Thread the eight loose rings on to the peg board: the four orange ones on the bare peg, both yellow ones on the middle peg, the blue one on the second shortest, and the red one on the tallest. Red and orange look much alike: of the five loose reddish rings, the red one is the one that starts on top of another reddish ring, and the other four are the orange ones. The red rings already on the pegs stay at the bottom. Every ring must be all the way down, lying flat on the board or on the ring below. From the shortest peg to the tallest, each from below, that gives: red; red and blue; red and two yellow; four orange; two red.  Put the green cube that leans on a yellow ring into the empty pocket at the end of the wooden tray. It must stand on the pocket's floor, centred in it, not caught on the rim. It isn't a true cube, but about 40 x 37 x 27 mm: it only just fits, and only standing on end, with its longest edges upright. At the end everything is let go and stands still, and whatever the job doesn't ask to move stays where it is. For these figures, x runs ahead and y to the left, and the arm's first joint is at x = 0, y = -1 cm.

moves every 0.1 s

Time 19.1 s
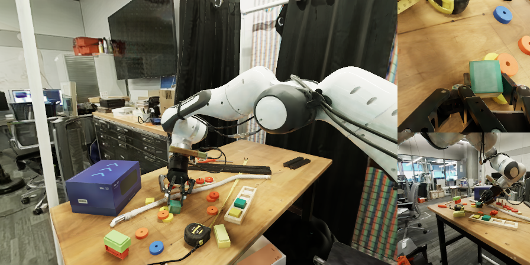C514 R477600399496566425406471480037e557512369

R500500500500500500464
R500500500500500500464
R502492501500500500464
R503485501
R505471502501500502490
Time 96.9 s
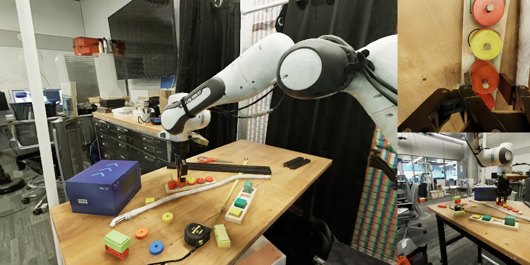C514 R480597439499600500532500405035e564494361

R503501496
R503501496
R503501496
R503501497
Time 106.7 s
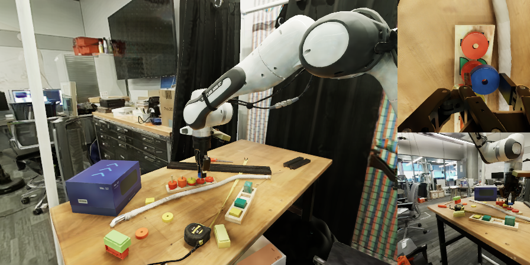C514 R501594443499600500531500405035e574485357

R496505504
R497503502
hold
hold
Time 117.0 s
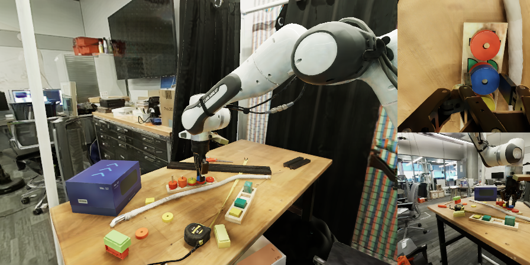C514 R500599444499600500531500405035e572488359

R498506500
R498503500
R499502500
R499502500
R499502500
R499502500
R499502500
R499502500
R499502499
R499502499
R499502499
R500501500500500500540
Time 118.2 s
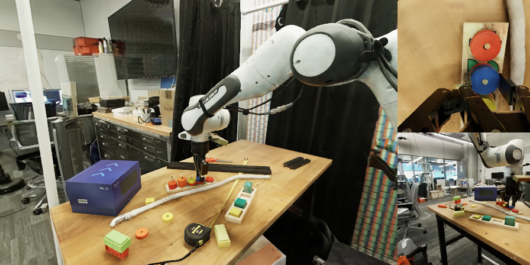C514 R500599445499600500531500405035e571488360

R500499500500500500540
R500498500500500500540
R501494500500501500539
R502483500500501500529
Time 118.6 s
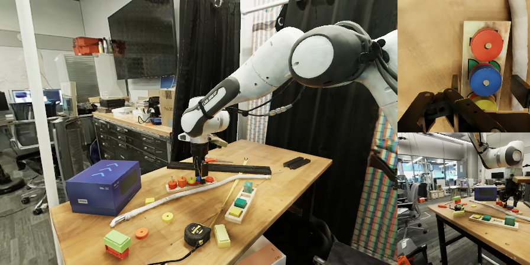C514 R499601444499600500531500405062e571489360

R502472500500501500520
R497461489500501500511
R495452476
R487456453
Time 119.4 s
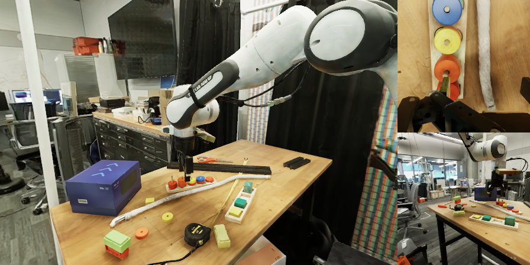C514 R483589424496600499532500405082e571483351

R485500422500503496500
R488513430502503497500
R489524437503503498500
R494528449503503498500
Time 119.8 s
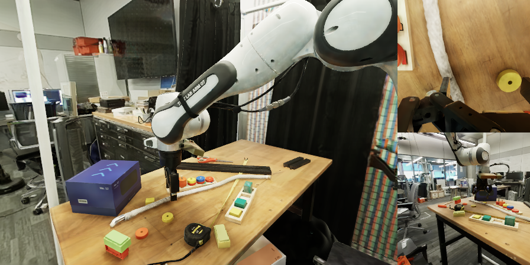C514 R475594404497600498532499405082e569481346

R498529459502502498500
R501523472502502498500
R502517481503502498500
R504510489503502498500
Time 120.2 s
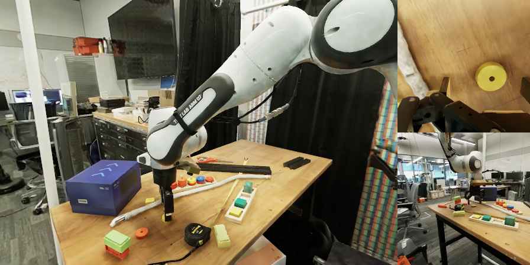C514 R471605392498600498531499405082e566482344

R505505492503502498500
R506500496503502498500
R508496498503502498500
R508495500502502498500
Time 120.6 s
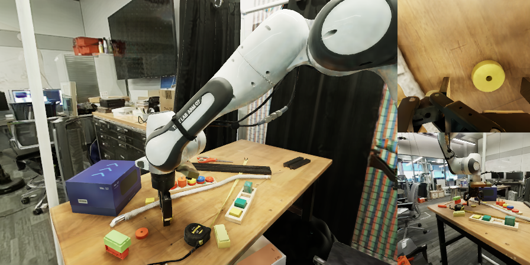C514 R471607391498600498531499405082e565483344

R509494500502502498500
R509494500502502498500
R509494500502502498500
R508494500502501498500
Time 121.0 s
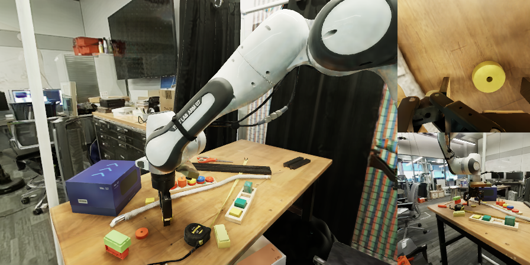C514 R471607391498600499530499405082e565483344

R508494499
R507494498
R506495498
R505496499
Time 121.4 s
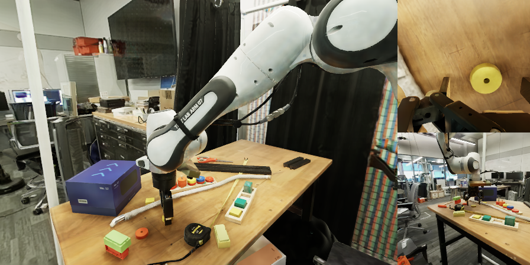C514 R472605391499600500530500404082e566482343

R503498500
hold
hold
hold
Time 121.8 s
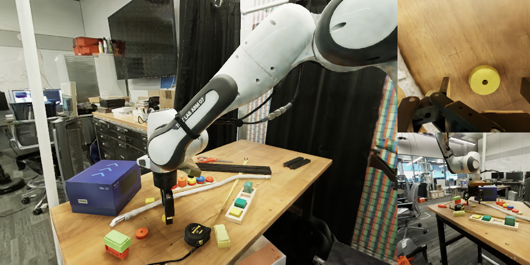C514 R473605391499600500529501404082e566482342

hold
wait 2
R498501501
R498501501
R499500500500500500460
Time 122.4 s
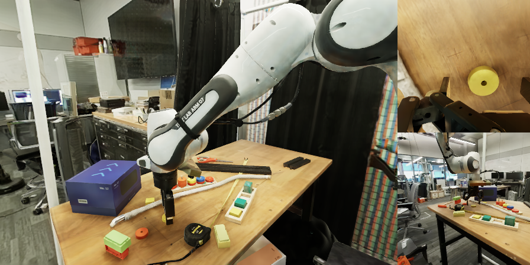C514 R473605391500600500529500404081e566482342

R500500500500500500460
R500500500500500500460
R500500500500500500460
R500500500500500500460
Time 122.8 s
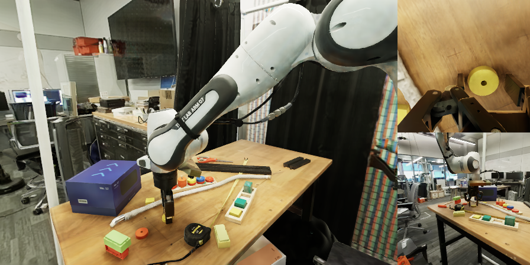C514 R473605390500600500529500404046e566482342

R500500500500500500460
R500500500500500500460
R500500500500500500465
R501494501500500500465
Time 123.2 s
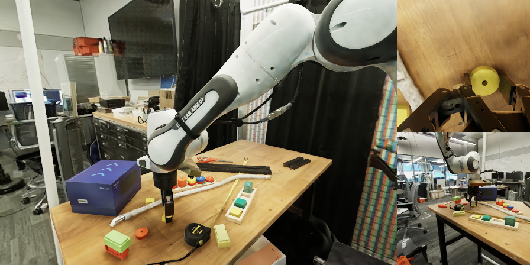C514 R473605390500600500529500404035e566481342

R502489502500500500465
R504474506
R505461508
R512448519
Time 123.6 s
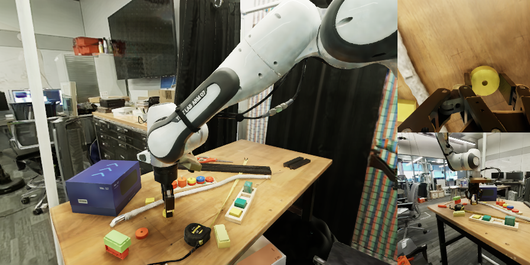C514 R474599392500600500529500404035e568480341

R519441529
R529453544
R536468554
R539486560
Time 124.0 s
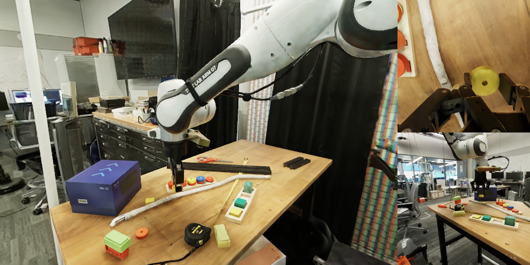C514 R483585405501600502528502404035e575476341

R539497561498498502490
R535504561497498502490
R530506561497498502490
R515512556497499503490
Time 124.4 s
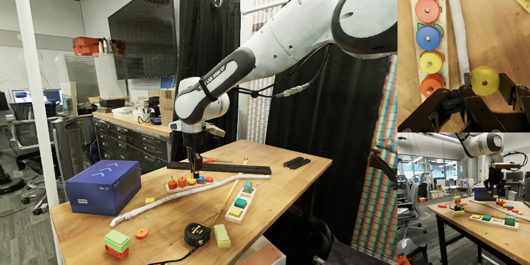C514 R496584425502600503528502404035e577477346

R502518551497499503490
R488522540497498503490
R481523531497498502490
R478521522497498503490
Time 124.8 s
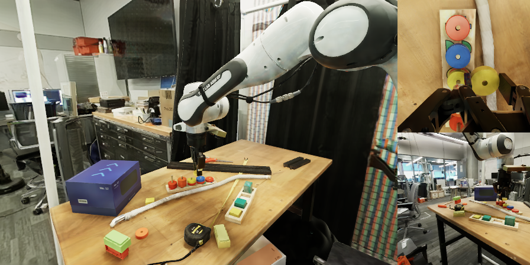C514 R497588436502600503528502404035e574482352

R479517518497498503490
R482513514497499503490
R485510511497499503490
R487507509497499503490
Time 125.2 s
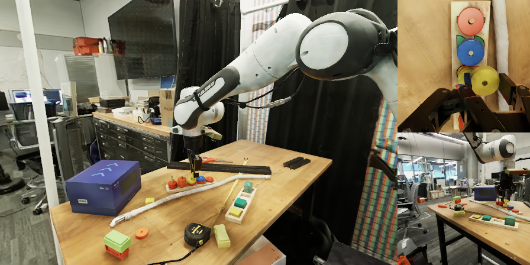C514 R494592439502600503529502404035e571486355

R489506507497499503490
R491505505497499503490
R492505504497499503490
R493505503497499503490
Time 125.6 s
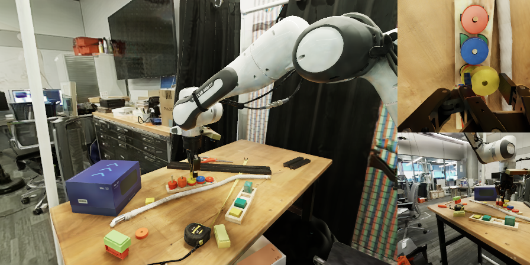C514 R493592440502600502529502404035e570487356

R493505503497499503490
R493505502498499503490
R494504503498499503490
R496503502
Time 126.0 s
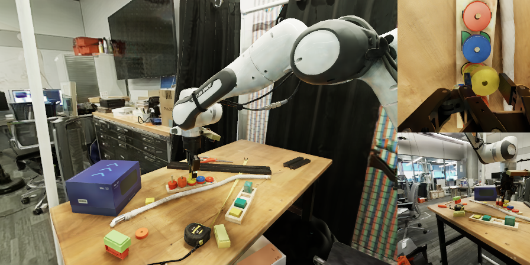C514 R492593440501600501529500404035e570488357

R497501501
R498500500
R498499499
hold
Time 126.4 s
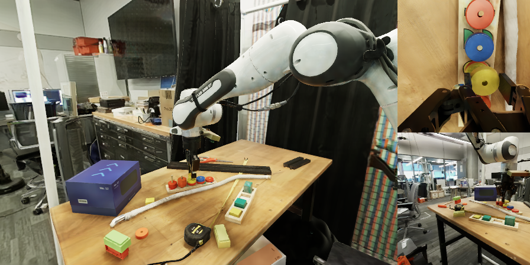C514 R492593441499600500530500404035e570488358

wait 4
R500502501
R500505502
R499506503
R498506503
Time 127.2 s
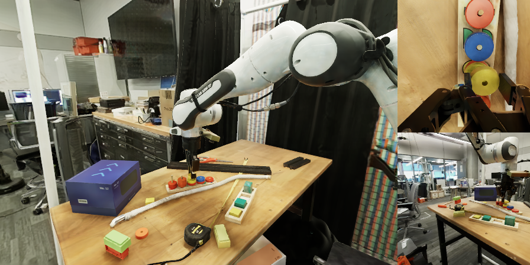C514 R492594441499600500530500404035e569488358

R497505504
R496503505
R496502505
R495502506
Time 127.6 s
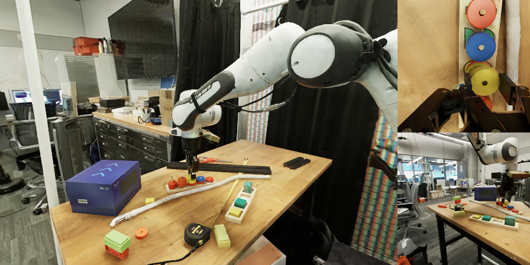C514 R491594441499600500530500404035e569489359

R497503504
R498504503
R499503502
R499503502
R499503502
R499503502
R499503502
R499503502
R499503502
R499503502
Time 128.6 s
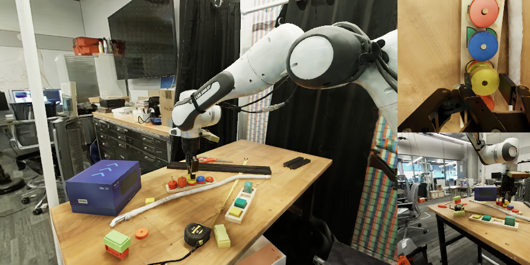C514 R491595441499600500530500404035e569490359

R499503502
R499501502
R499498502
R499496501
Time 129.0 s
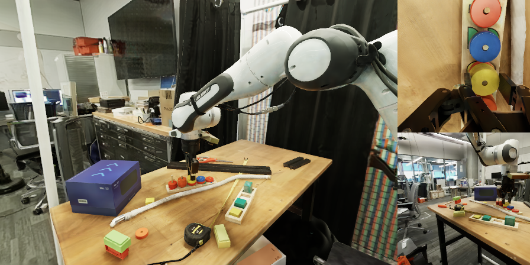C514 R491596442499600500530500404035e568490360

R500496500
R500497500
R501498499
R501498499
R501499499
R501499499
R501499499
R501499499
R501499499
R501499499
R501499499
R501499499
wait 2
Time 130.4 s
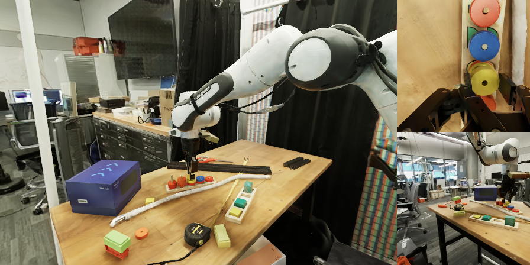C514 R490595442499600500530500404035e568490359

R501500498
R501500498
R502504497
R502508495
R502508496
R501506497
R501503497
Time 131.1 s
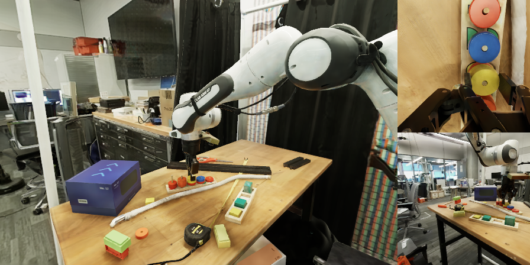C514 R491597442499600500530500404035e568490359

R500502498
R500502498
R500502498
R500502498
R500502498
R500502498
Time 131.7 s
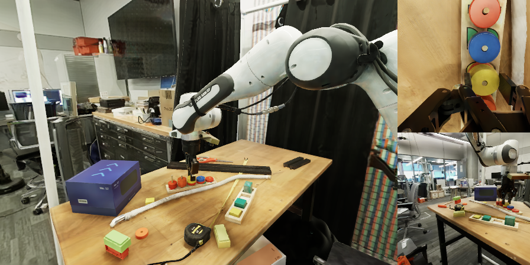C514 R491597442499600500530501404035e568490359

R500502498
R500502498
R500502499
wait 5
R500500500500500500540
R500499500500500500540
R500498500500500500540
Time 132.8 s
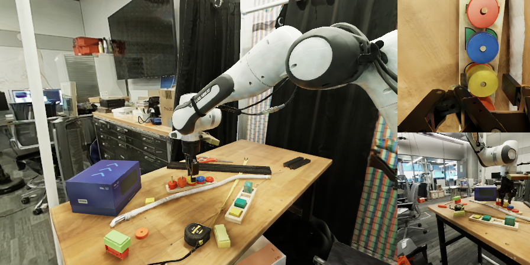C514 R491597441499600500530500405044e568490359

R499494502500500500538
R498482504501500500530
R498473504501500500520
R491464491501500500511
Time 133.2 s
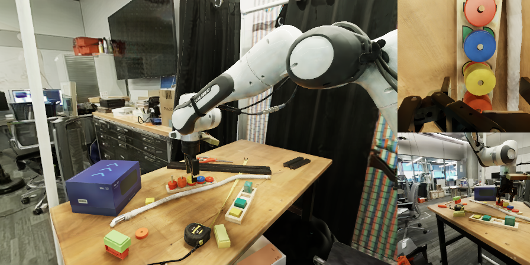C514 R490596440499600500530500405081e568489358

R486459478
R476465458
R471474442
R469484432
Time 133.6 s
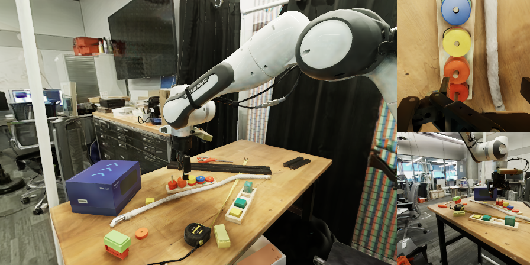C514 R483589430498600500530501405083e569486353

R470489430
R470490432
R470490435
R469495438
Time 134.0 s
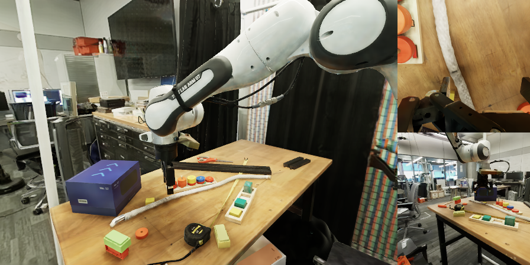C514 R471589403501600499530498405083e567482345

R468500440
R469514445
R470525449
R474531460
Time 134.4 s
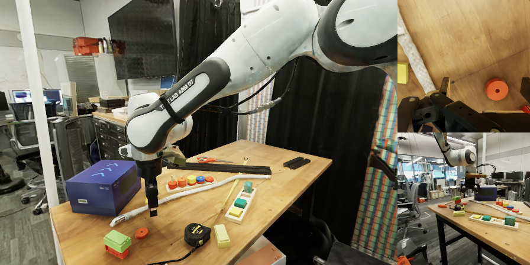C514 R463594382501600499530499405083e564482340

R477533471
R480527483
R482521492
R485512498
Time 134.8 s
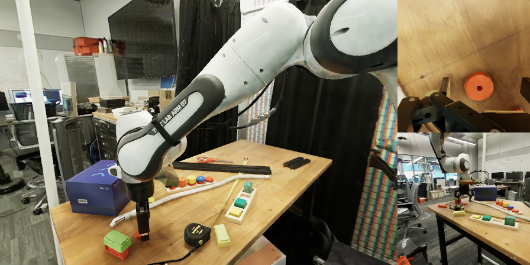C514 R459604373501600499530499405083e560485338

R487506501
R488501505
R489498507
R490496508
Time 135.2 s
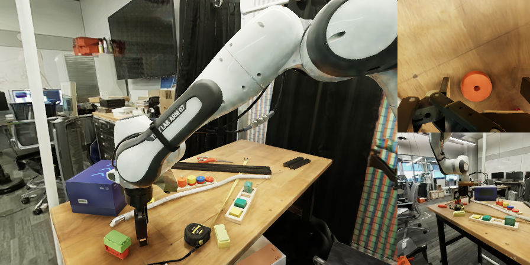C514 R459606372501600499530499405083e559485338

R490496508
R491496508
R491496508
R493498506
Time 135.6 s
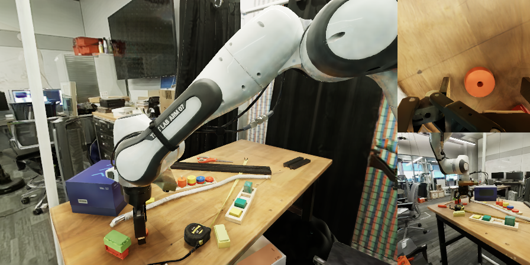C514 R457605373500600500530500405083e559486338

R495499505
R498501503
R500501502
R502501501
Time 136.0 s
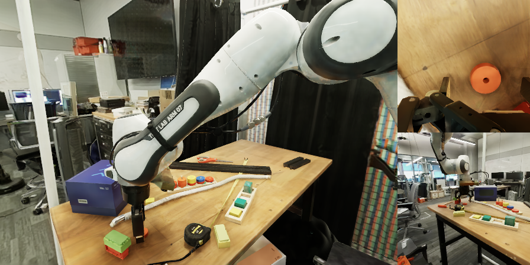C514 R456605374499600501530501404083e558486339

R502500500
R502499499
R502499498
R502499498
R502499498
R502499498
R502499499
R502499499
R502499499
R502499500
R502499500
R502499500
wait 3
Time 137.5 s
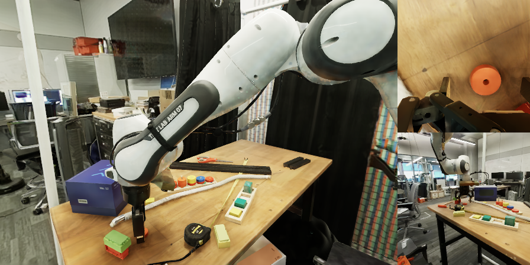C514 R456606374500600500530500404083e558487339

R500498500500499500460
R500499500500499500460
R500499500500499500460
R500499500500500501460
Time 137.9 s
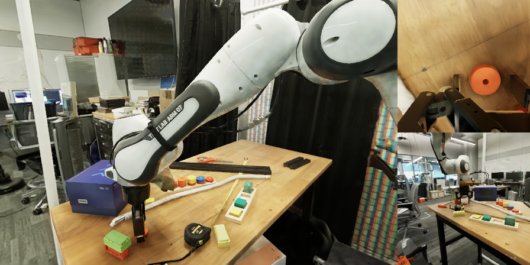C514 R456605374500600500530500405060e558487339

R500499500500500501460
R500499500500500500460
R500500500500499500460
R501501500500499500465
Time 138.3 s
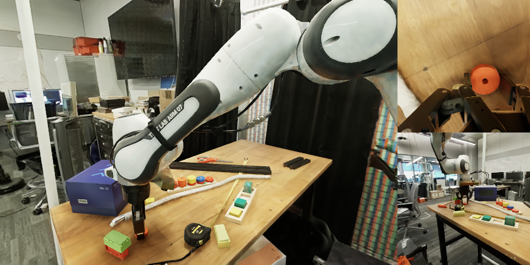C514 R456605374500600500530501405036e558486339

R501495501500500500465
R502489502500500500465
R504475505
R506463508
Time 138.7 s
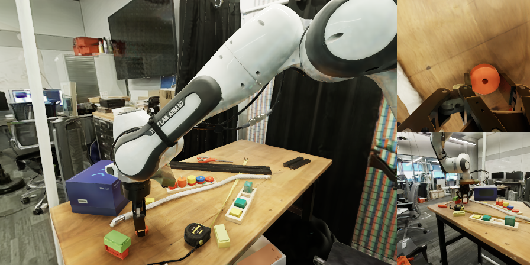C514 R457602375500600501530501405036e560485339

R512447518
R516436526
R526446541
R533460553
